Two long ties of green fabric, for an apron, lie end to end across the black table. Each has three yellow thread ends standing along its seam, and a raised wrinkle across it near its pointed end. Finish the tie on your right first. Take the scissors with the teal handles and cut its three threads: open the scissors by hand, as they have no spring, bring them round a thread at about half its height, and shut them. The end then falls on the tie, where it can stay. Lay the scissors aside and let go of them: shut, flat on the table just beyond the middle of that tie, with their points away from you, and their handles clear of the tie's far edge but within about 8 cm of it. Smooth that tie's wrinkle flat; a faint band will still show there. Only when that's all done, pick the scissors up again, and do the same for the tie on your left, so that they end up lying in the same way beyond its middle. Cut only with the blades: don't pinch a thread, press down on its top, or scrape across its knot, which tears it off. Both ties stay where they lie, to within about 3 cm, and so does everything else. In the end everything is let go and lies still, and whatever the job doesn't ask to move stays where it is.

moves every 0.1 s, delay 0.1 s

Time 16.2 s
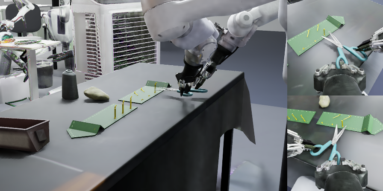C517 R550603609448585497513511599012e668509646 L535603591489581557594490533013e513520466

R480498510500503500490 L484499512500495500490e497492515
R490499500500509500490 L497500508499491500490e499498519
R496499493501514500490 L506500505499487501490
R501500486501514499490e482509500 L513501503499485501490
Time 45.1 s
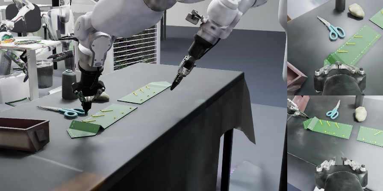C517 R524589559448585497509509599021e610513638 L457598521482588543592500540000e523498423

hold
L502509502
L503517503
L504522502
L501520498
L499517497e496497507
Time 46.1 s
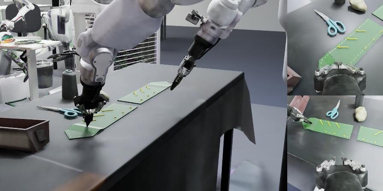C517 R524589559448585497509509599021e610513638 L457608521482588543592500539000e521498426

L496504491
L495502487
L493501485e501492498
L491494483e502489495
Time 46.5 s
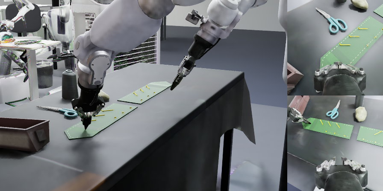C517 R524589559448585497509509599021e610513638 L456610518482588543592499539000e522498425

L490486481
L497471478501498501540
L506460475501496501540
L522460477502496501537
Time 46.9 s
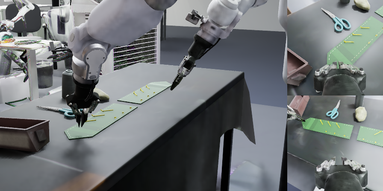C517 R524589559448585497509509599021e610513638 L455602510481589543591499541017e526494420

L532464482503496502518
L535476485502497501506
L531482490502498501500
L518490497
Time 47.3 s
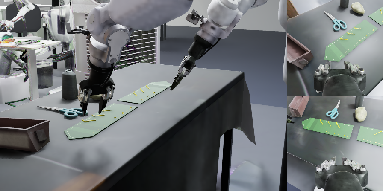C517 R524589559448585497509509599021e610513638 L466590501477587543588500547044e538492406

L507496500
L500498501
hold
hold
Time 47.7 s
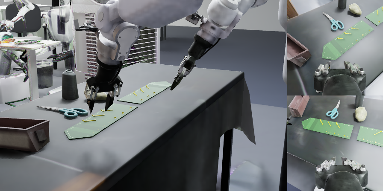C517 R524589559448585497509509599021e610513638 L469589501477587544588500547044e542492403

hold
hold
hold
hold
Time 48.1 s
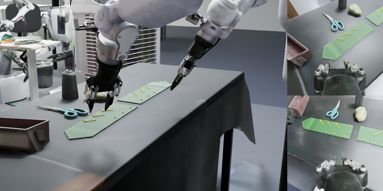C517 R524589559448585497509509599021e610513638 L469589501477587544588500547044e542492402

hold
hold
hold
hold
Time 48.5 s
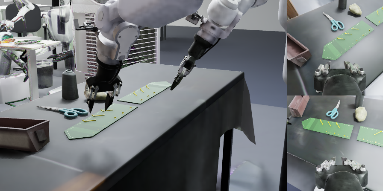C517 R524589559448585497509509599021e610513638 L469589501476587544588500547044e542492402

hold
hold
hold
hold
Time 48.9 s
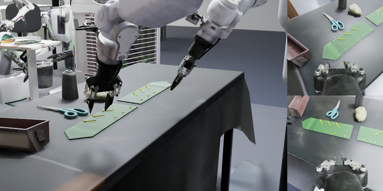C517 R524589559448585497509509599021e610513638 L469589501476587544588500547044e542492402

done
